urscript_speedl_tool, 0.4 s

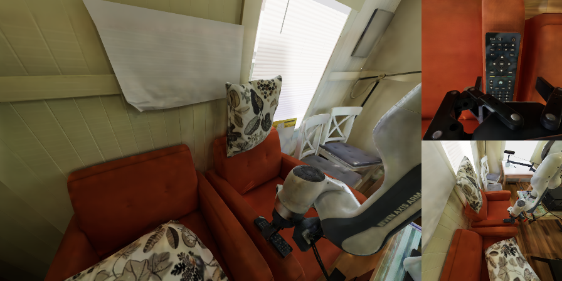R 276 599 269, -1 100 0, -88 -1 -47, 87. Camera 548, 2 52 86, 100 -3 0

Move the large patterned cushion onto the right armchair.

speedl(in_tool([0.008, 0.008, -0.031, 0.00, 0.00, 0.00]), a=5)
rq_move(1)
